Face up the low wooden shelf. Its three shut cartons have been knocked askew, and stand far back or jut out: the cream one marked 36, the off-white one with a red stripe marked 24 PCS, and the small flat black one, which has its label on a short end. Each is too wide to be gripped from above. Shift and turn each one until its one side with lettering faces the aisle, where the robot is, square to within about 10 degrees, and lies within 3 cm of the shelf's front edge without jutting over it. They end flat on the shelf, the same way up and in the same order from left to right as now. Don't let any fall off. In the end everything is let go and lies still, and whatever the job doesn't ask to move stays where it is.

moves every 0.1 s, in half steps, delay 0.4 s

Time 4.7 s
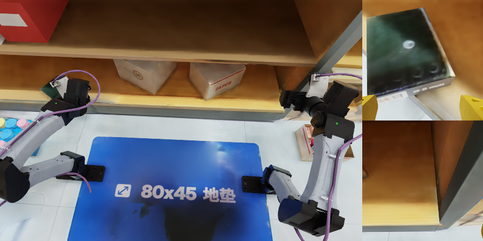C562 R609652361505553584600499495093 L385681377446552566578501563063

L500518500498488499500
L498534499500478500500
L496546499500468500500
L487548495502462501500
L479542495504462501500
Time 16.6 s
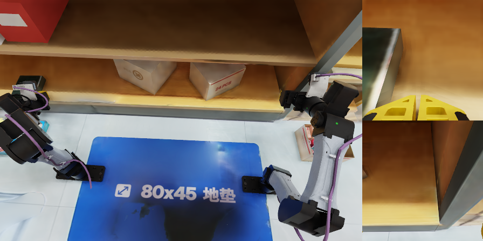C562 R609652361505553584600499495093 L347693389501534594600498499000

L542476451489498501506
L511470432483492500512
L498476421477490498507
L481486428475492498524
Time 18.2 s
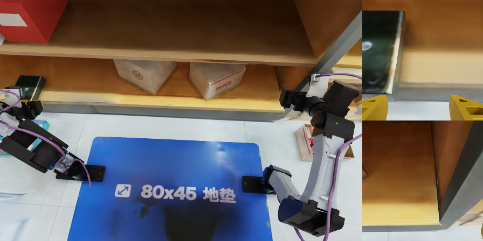C562 R609652361505553584600499495093 L346684371503550587600499497046

L502508501
L502508501
L502510501
L502510501
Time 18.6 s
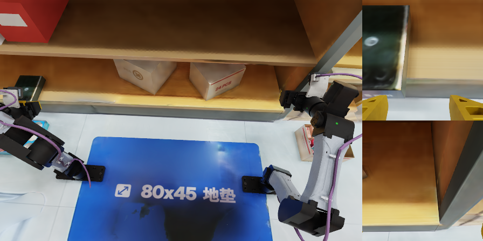C562 R609652361505553584600499495093 L344685371503551586600499497046

L502508501
L502504501
hold
hold
hold
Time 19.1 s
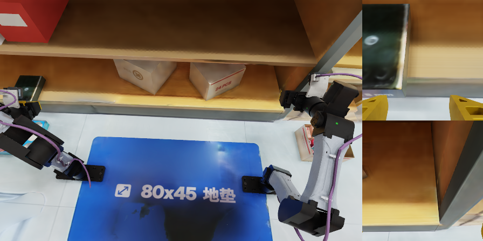C562 R609652361505553584600499495093 L344686371503552585600499497046

L486506493496500501500
L469514485494500500500
L450522480489498501510
L442526478487500500510
L444528489487502502511
L443530499484504503507
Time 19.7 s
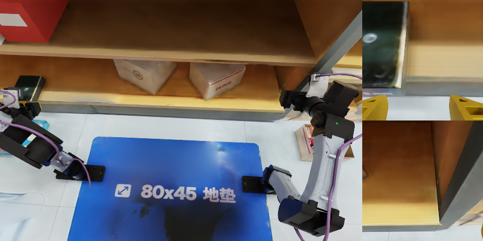C562 R609652361505553584600499495093 L342687371504553585600498497046

L452532504484504503500
L452532504484502503500
L471526515486498504500
L486518529489498502500
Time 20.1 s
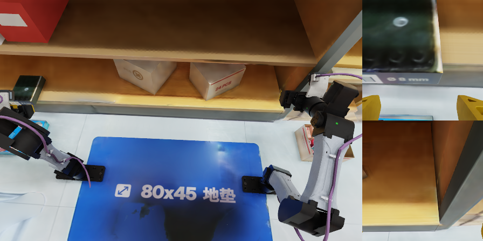C562 R609652361505553584600499495093 L332691369505557582600497496061

L494512536491496501500
L493508544493496502500
L487508542495494502500
L487506542496494505500
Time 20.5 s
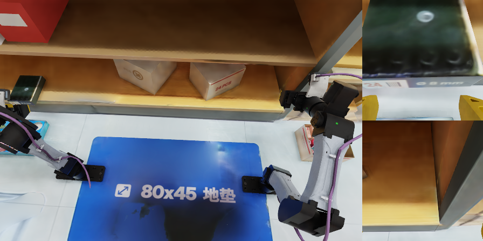C562 R609652361505553584600499495093 L327694372506560579600497495062

L487504544496494505500
L486502546496494505500
L484502545498492506500
L486504542498492506500
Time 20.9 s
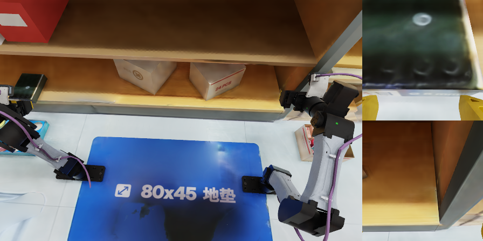C562 R609652361505553584600499495093 L328694378508562578600496494062

L485504531498492506500
L485502520498492506500
L483500513498494506500
L484500509498494506500
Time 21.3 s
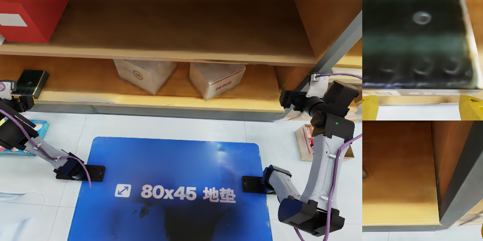C562 R609652361505553584600499495093 L328695384508562578600496493062

L486502510498494506500
L489504509498494506500
L489502507498496506500
L492504506
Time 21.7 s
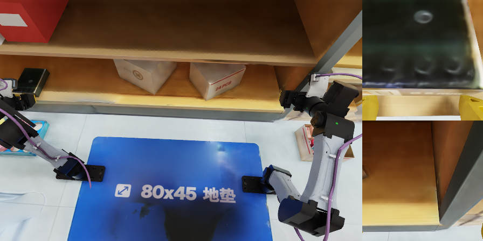C562 R609652361505553584600499495093 L328695385507562578600496494062

L494500481
L496494456
L519480452502504501500
L546470452505510498500
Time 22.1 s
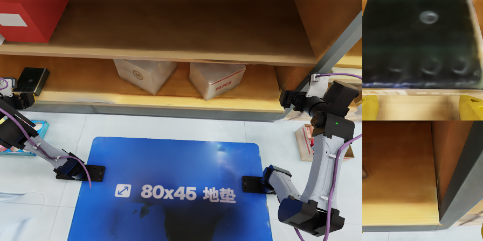C562 R609652361505553584600499495093 L326695386505563578600498496062

L582456465510518497500
L605448473515524494500
L614452482515528493492
L619458493516530491492
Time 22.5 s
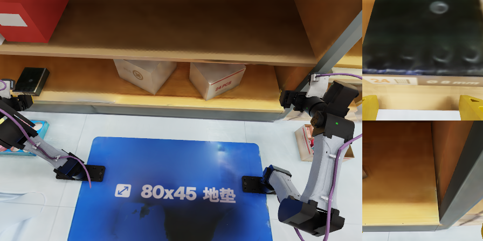C562 R609652361505553584600499495093 L325694383503563577600499497062

L623468505514534490490
L624472509515534488494
L619478516515534488489
L618484520515534488492
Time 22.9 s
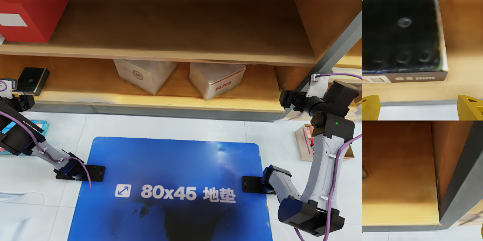C562 R609652361505553584600499495093 L336687381508559581599501489055

L594486516512528489500
L586486519514526490491
L585484523518526491491
L596486529518528489495
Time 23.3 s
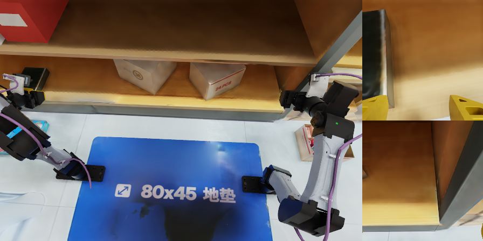C562 R609652361505553584600499495093 L351685386523555581596500473042

L599484532518530489490
L594480535518530489491
L588482533518528489495
L586490532515528486492
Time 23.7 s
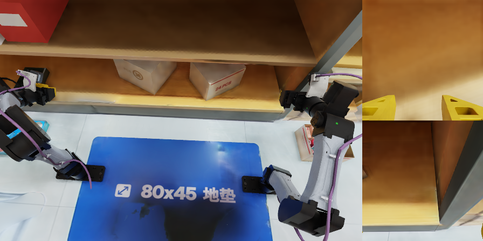C562 R609652361505553584600499495093 L363685392535551579592498461033

L586500532512530485493
L570504524509524486500
L570504524509524486493
L574498526511526487493
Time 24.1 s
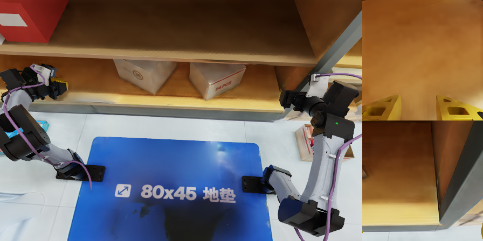C562 R609652361505553584600499495093 L378682400548543577585501447019

L562500517508522488500
L565500520506524487500
L567494525509524486500
L556492522508522488500
